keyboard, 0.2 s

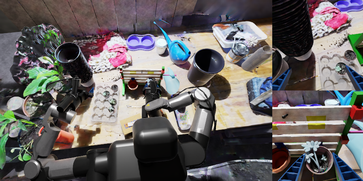R 91 957 455, 2 50 87, 100 0 -2, 54. L -349 900 405, 10 60 79, 99 2 -13, 101. Camera 1137, -2 92 39, 100 2 0

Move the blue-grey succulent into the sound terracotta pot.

R> a1 f8 w15 x41
